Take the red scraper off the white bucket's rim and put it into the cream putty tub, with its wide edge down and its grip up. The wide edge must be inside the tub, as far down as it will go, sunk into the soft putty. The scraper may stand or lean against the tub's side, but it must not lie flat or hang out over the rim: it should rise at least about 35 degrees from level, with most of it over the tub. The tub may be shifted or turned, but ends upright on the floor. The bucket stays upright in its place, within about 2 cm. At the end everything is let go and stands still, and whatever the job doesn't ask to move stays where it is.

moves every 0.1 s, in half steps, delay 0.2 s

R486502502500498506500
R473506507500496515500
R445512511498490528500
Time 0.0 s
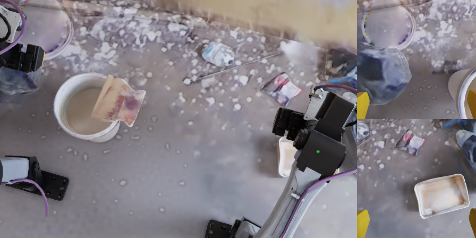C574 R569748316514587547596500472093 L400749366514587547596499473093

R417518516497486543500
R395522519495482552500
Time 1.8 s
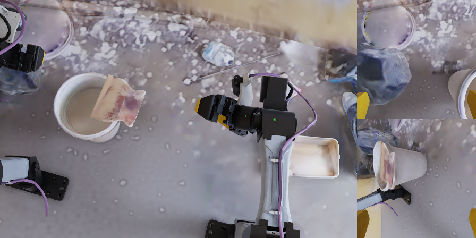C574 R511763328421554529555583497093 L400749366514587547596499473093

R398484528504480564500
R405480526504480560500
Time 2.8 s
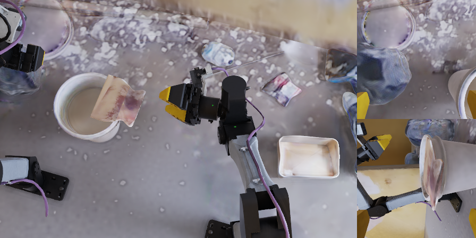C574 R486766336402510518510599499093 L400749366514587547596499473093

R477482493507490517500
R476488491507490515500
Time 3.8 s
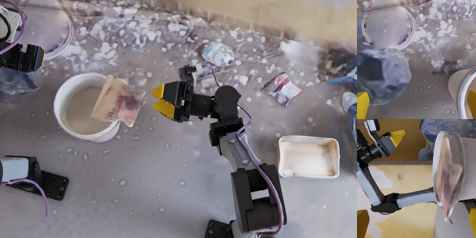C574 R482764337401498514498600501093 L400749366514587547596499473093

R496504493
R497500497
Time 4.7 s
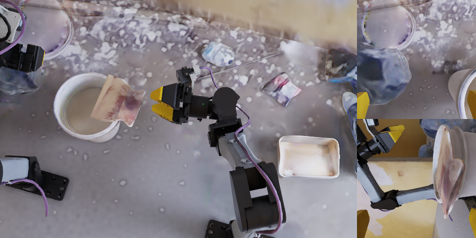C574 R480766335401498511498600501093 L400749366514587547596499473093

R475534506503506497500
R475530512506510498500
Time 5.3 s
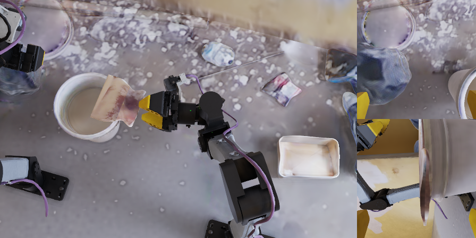C574 R472774332400500507500600497093 L400749366514587547596499473093

R479502519508510499500
R485500519508510499500
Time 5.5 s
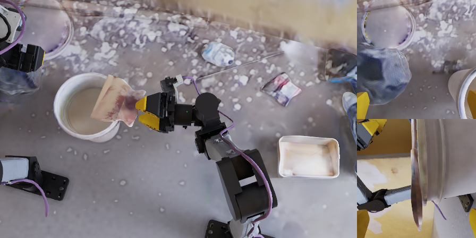C574 R470776332400500508500600497093 L400749366514587547596499473093

R486496523508510499500
R487492525509510501500
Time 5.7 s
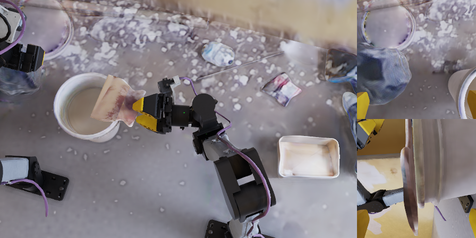C574 R468777332400501507500600496093 L400749366514587547596499473093

R483490524509510501500
R483486524509510501500
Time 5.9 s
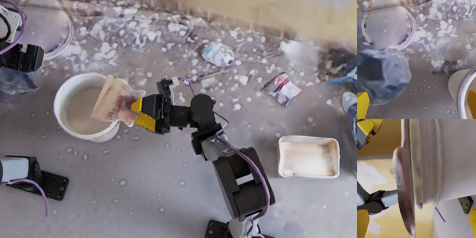C574 R468778332400501508501600496093 L400749366514587547596499473093

R485480526511510503500
R490480526511510503500
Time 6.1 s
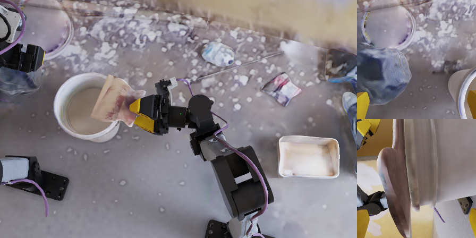C574 R466779331400501508501600495093 L400749366514587547596499473093

R496482527511510501500
R498482526511508501460
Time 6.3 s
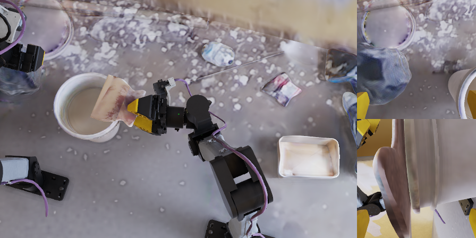C574 R465778332400501508501600496093 L400749366514587547596499473093

R498482526511508501460
R497482524509508501460
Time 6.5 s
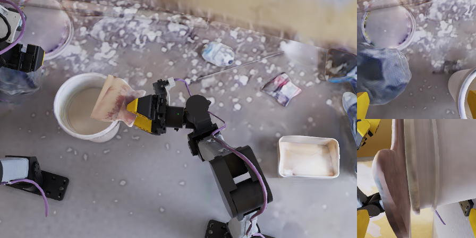C574 R465779332400501509501600496074 L400749366514587547596499473093

R500488519506506500460
R500498513502504499460
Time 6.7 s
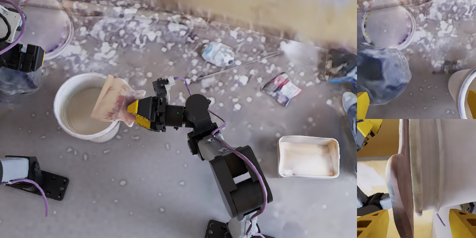C574 R465777333400500510500600499044 L400749366514587547596499473093

R500500506500502500475
R501504504497502499493
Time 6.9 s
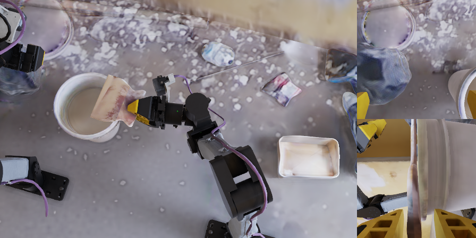C574 R465776334401500511500600501007 L400749366514587547596499473093

R503508501496502499494
R502506499497500499494
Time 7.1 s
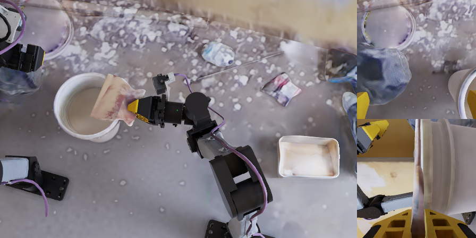C574 R465776335401499512500600501006 L400749366514587547596499473093

R502506499497500499494
R502506499
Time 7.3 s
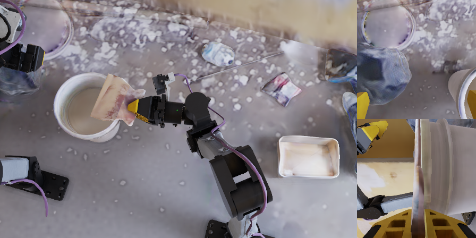C574 R465776335401499512500600501006 L400749366514587547596499473093

R502506499
R502506499
R502506499
R502506499
R499506498
R499506498
R499506498
R502506499
R499506498
R499506498
R499506498
R502506499
R500490500
R499476498
R505450496497502499494
R511424496
R538420486492510496494
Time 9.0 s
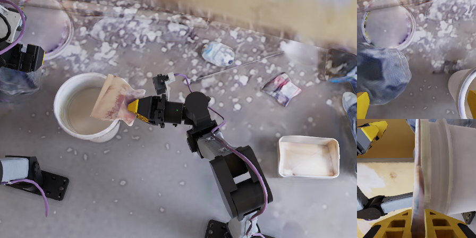C574 R465775335401501512501600500006 L400749366514587547596499473093

R559418481492516496494
R554428485499514498494
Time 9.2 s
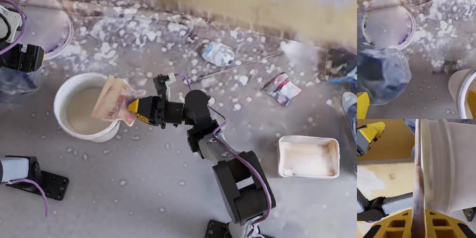C574 R466773334401504512504600494006 L400749366514587547596499473093

R562454478497516497494
R567478474491518492494
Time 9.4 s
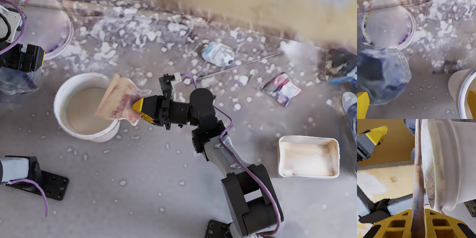C574 R471767333402506517505600492006 L400749366514587547596499473093

R582484468488522489494
R588470468493524490494
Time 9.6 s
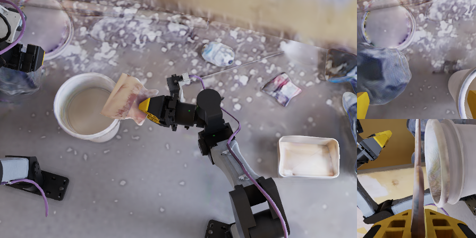C574 R476768331403510521507599485006 L400749366514587547596499473093

R585470465493522490494
R583480463491522490494
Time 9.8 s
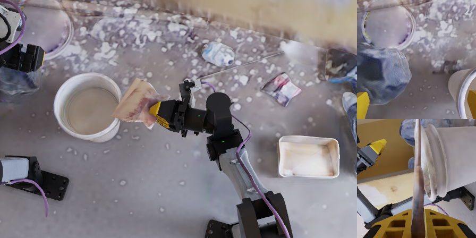C574 R483767329405515528509598480006 L400749366514587547596499473093

R584488461486520490494
R583492459486520488494
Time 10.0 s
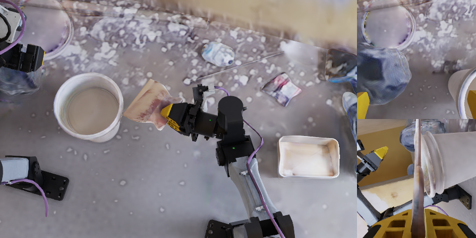C574 R490766327408519534511597476006 L400749366514587547596499473093

R582490459486518488494
R578484456488516489494
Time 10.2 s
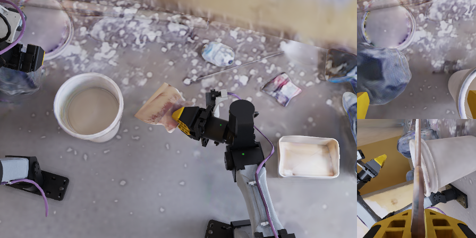C574 R498767325411524539512594469006 L400749366514587547596499473093

R577474459490516488494
R577466457494514489494
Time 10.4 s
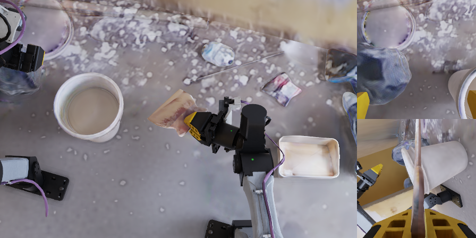C574 R505770323416532543513591460006 L400749366514587547596499473093

R574466456494512489494
R571470454493512490494
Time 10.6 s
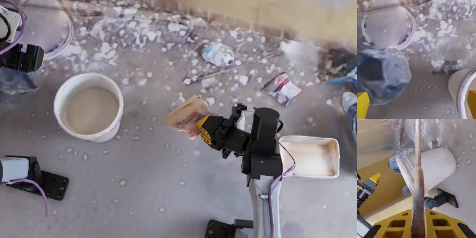C574 R513770321420537547514588454006 L400749366514587547596499473093

R569474453493512490494
R567478454493512490494
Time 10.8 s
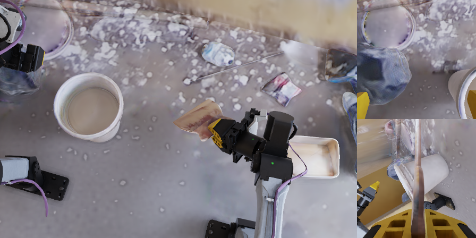C574 R520770318425543551514585449006 L400749366514587547596499473093

R570484455490512488494
R568488457488512489494
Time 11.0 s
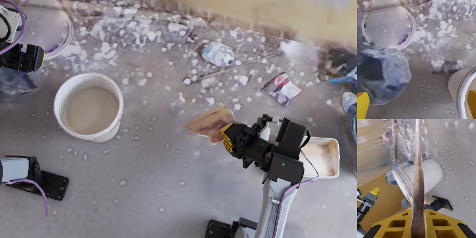C574 R527769315429547553513582445006 L400749366514587547596499473093

R569488459489512487494
R569490459489514487494
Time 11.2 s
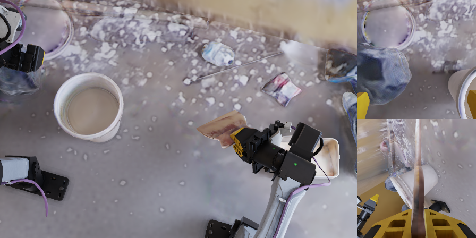C574 R534770313434552554512579440006 L400749366514587547596499473093

R571490461489514487494
R573492464487516485494
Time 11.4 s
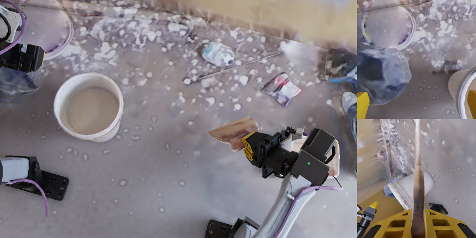C574 R541771310439557555511575435006 L400749366514587547596499473093

R573494466487516485494
R573496466487516485494
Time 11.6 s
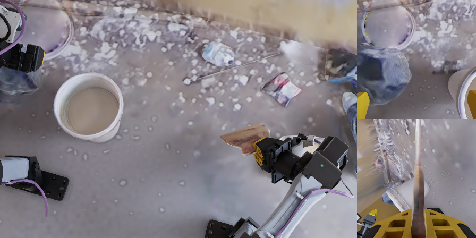C574 R548772307444562555510571430006 L400749366514587547596499473093

R547492477492510488494
R550492478492512488494
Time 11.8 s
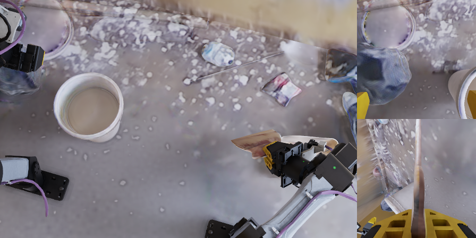C574 R554773305449566555508567426006 L400749366514587547596499473093

R558492477489514487494
R578494473487520485494
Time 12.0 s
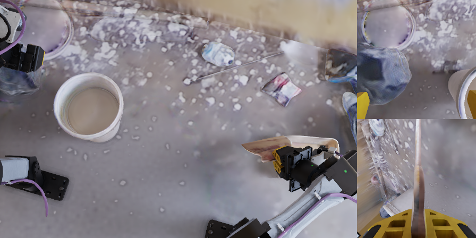C574 R558774303452570553508564424006 L400749366514587547596499473093

R557494482492516488494
R555494481492516488494
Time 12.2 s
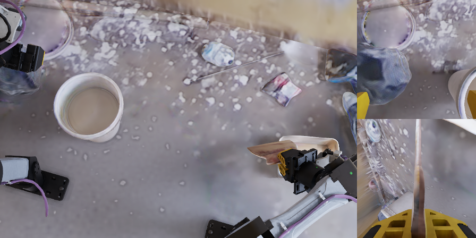C574 R564774300457573553506560421006 L400749366514587547596499473093

R563496480489518487494
R577496478487520485494
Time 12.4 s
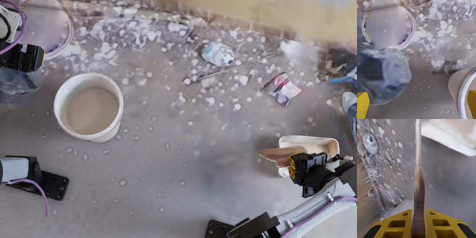C574 R568776299460576551505557418006 L400749366514587547596499473093

R562494484491516486494
R553492487494514487494
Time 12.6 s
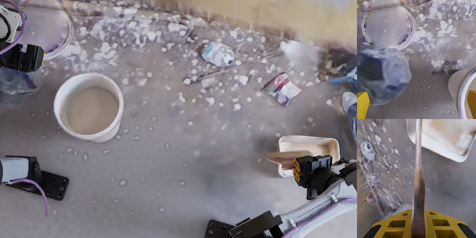C574 R573777296464579550501554416006 L400749366514587547596499473093

R549490491496514487494
R554490493496516487494
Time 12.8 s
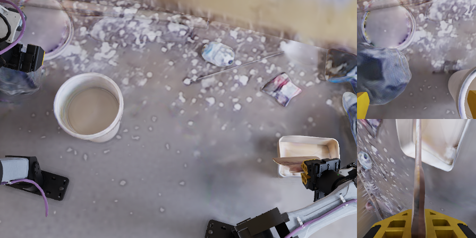C574 R576777295466581547500550414006 L400749366514587547596499473093

R551492496496514487494
R546490498498514486494
